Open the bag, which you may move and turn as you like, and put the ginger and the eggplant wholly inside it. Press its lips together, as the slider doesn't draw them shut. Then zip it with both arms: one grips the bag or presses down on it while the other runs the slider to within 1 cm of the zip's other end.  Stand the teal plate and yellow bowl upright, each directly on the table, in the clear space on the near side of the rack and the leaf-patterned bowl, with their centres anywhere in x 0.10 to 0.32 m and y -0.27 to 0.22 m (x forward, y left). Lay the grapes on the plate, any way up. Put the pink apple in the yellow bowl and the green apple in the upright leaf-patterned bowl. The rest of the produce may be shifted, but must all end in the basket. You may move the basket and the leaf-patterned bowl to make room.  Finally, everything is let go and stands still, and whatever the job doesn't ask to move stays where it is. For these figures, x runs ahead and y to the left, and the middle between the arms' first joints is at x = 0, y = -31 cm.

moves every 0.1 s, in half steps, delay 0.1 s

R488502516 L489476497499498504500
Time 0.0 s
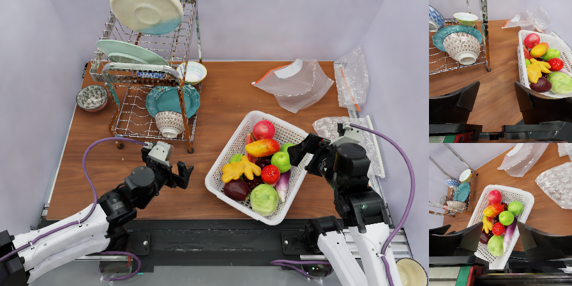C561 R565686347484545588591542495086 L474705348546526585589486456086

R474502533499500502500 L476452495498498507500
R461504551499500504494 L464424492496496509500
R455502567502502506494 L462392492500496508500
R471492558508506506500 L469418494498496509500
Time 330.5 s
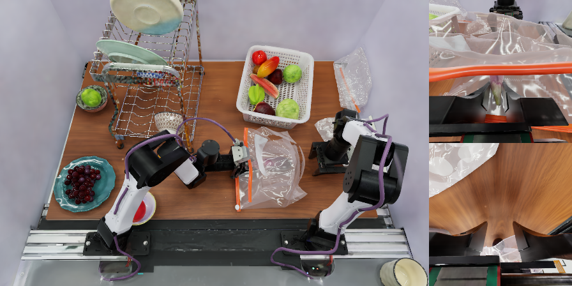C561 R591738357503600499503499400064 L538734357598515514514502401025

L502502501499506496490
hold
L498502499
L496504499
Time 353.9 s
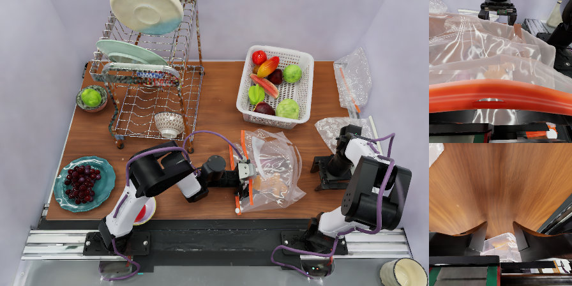C561 R590738344503600499503499400064 L541735340598519507508499400062

L499494498
R504500499 L499496498501500498505
R504500499 L500496500501500498505
hold
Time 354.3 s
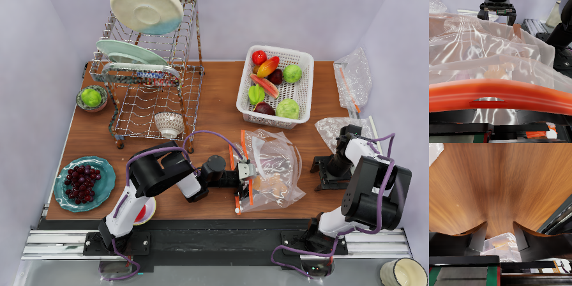C561 R590738344503600499503499400064 L541735340598518507507499400064

hold
hold
hold
R504470501499486498494 L498502501500498500506
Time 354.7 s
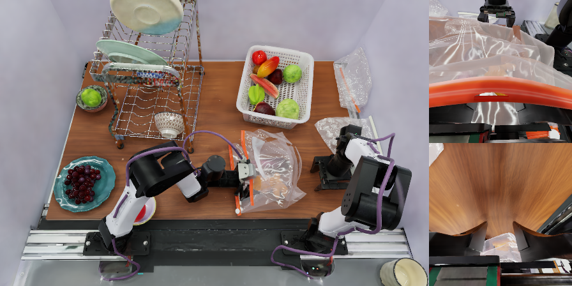C561 R590738344503600499503499400064 L542734340598517506507499400066

R507440502499470496494 L498504501500500500506
R507440504501472496500 L498504501498498501505
R511422509505462494494 L479504498
R509414502503456495494 L462502497
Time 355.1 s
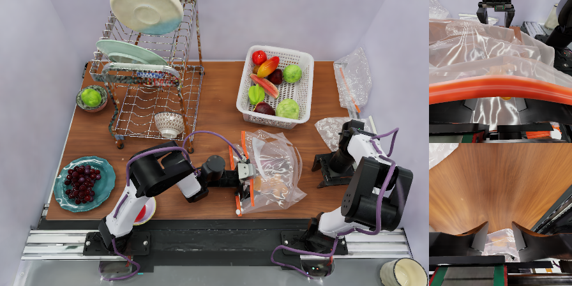C561 R591733344503600499512498401058 L542734340598516507507499400072

R506430500501462496500 L464500498
R501426504502458493493 L460488499
R494426500500454494494 L452488501
R479424506502446493490 L435482500499500504500
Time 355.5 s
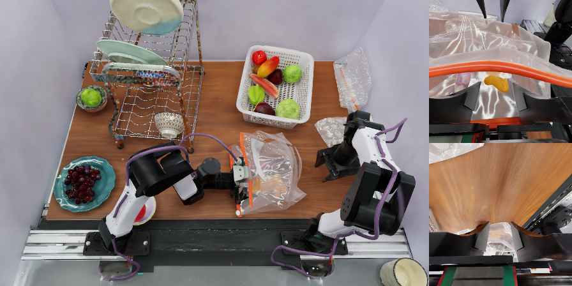C561 R591724345503600500529499404049 L537735338598517506507499400072

R469426515506444492494 L428478502499498504500
R451442517505442490490 L421476502500494506500
R438454516504444491493 L419474501500492508500
R431462522505446490490 L416472499503492510500
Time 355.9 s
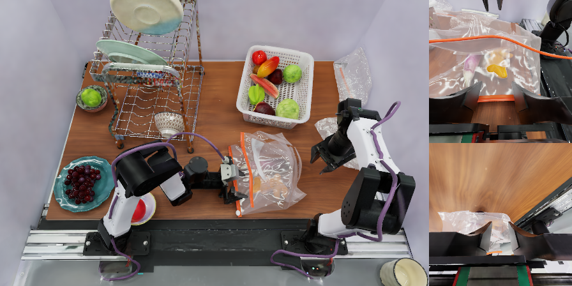C561 R584715347504600502554500416038 L527733338598518508509497400072

R431466528508448491494 L416470499503492512500
R430470533508450491490 L416472498503492512500
R431472535508450491494 L416478491500492515500
R431474535507450490490 L437488469499486517485
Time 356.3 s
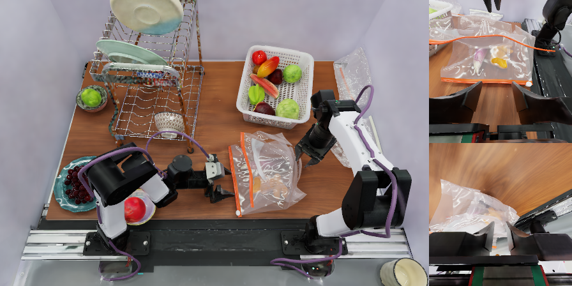C561 R569711351504600505577500436025 L514726338597521514515498401072

R431476535510450491494 L459494452497478518485
R430480531510450491490 L480502439495472518475
R429482529510450493494 L491510440493466519485
R429486527510448493492 L490512453491458519475
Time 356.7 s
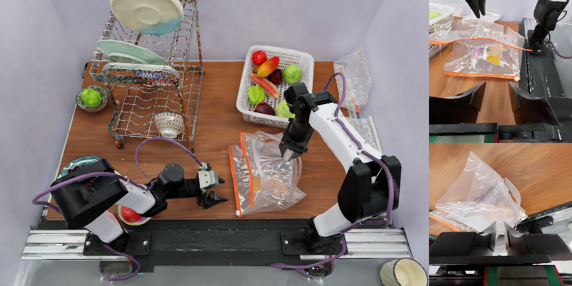C561 R558709354504600507590500456016 L511722328596523517518500402050

R426490526511448495500 L485514465492452521485
R452492522511464495500 L480516489495458518489
R458494519512466497500 L474522512496466516500
R461492522512470497500 L472524531498472513500
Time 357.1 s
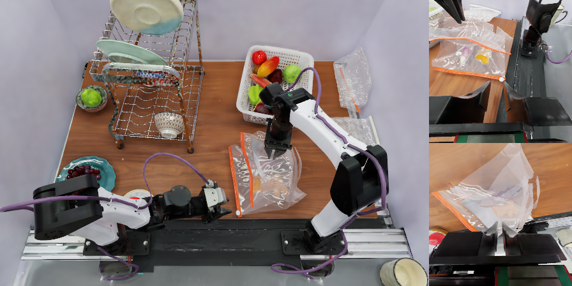C561 R547709354503600507598499478010 L513720317593528526527499404030

R455492524514468498500 L475520530499478511500
R462492526515474500500 L481514522498484507500
R470494525515478500491 L484510517500488506500
R473492529515482500491 L487508512499492504500
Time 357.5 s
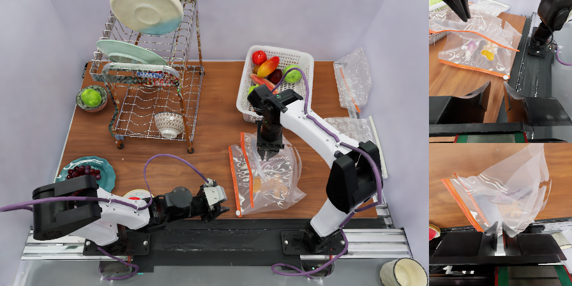C561 R541710353502600508600498491007 L512722319589531533535500406030

R469492528515482500500 L490504509
R469492528515482500500 L495500504
R471490529515484502500
R475490530515486502500
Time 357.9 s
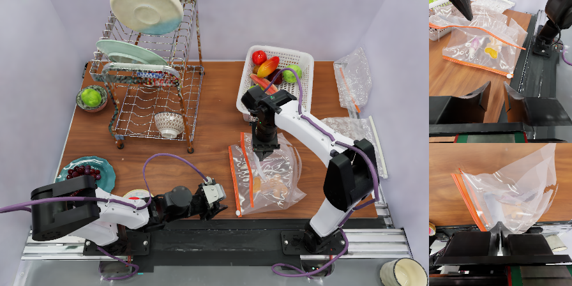C561 R538711353502600508600498499000 L510723321587533536538500407030

R474490531515486502500
R475490528515486502500
R479490527513490502500
R485488527513494502500
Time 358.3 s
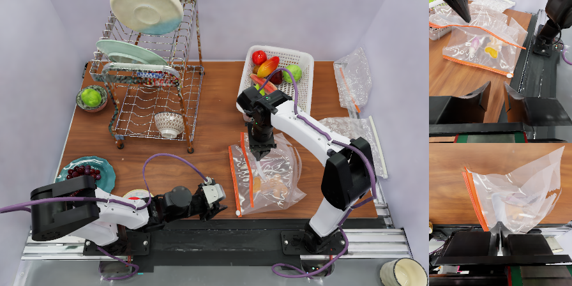C561 R536711353502600509600498505000 L510723321587533536538500407030

R489488528513496502500
R489488528513496502500
R489488526513496502500
R489488528513498502500
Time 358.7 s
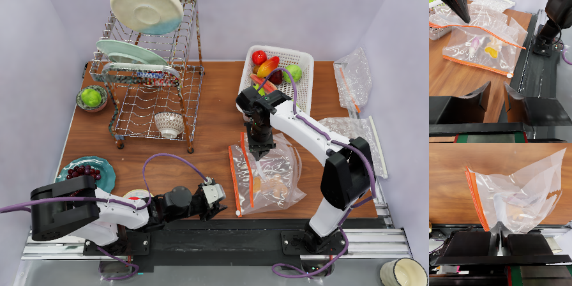C561 R535711354501600509600498506000 L510723321587533536538500407030

R490488524513498502500
R494494516509498502500
R498498509
hold
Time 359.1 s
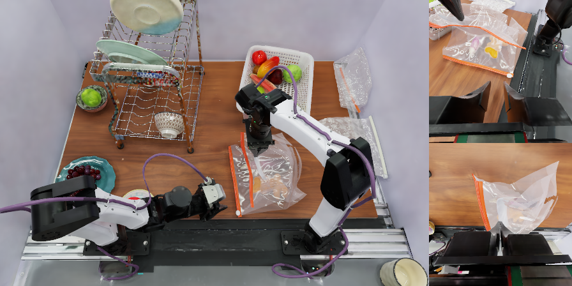C561 R534710357500599514600499507000 L510723321587533536538500407030

hold
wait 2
R489506482500498500500
R476512469
R466520456500494500500
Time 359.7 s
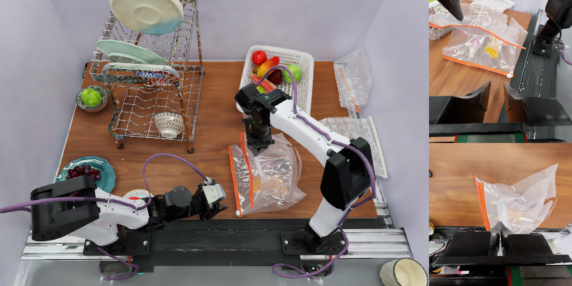C561 R533710357500599515600499508000 L510723321587533536538500407030

R466530447
R471538457
R472542469
R474548481501506504500
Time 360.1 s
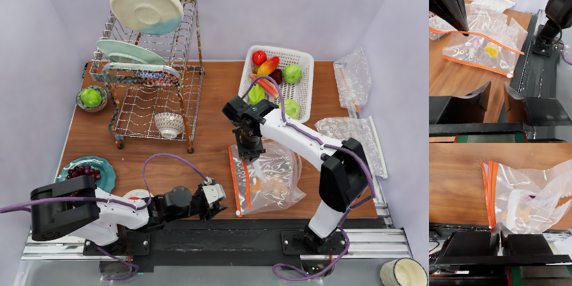C561 R527715350500599514599498514000 L510723321587533536538500407030

R475556485501506502500
R480564487500506500500
R482570487498506501500
R488574489498508499500
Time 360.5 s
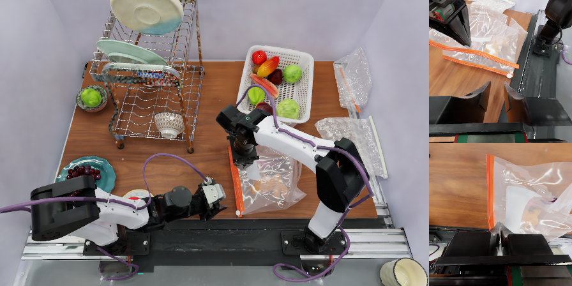C561 R523721349499599516599499514000 L510723321587533536538500407030

R493568492498508499500
R496550493500506500500
R500544494
R502540493
